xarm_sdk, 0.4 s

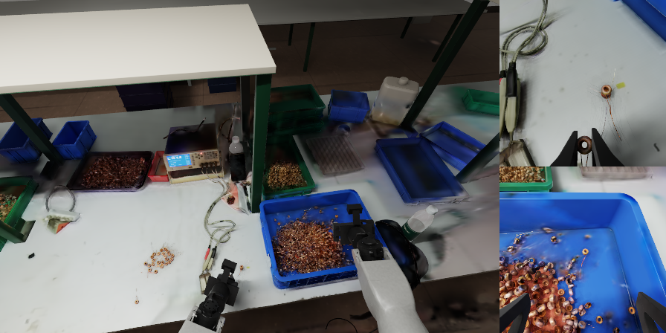R 597 -299 155, 78 -8 -62, 1 -99 14, 89. L 437 135 73, 71 -19 -67, -33 -94 -8, 11. Base. Camera 158 61 975, 66 0 -75, 0 -100 0
right.set_servo_cartesian([596.6, -298.6, 155.1, 167.0, -50.3, 10.5])
right.set_gripper_position(841)
left.set_servo_cartesian([437.1, 135.1, 73.1, -172.8, -47.2, -24.7])
left.set_gripper_position(105)
base.move(0.0, 0.0, 0.0)

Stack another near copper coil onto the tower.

right.set_servo_cartesian([596.7, -298.7, 155.0, 167.0, -50.4, 10.5])
left.set_servo_cartesian([450.5, 120.4, 63.5, -172.6, -47.0, -26.3])
left.set_gripper_position(0)
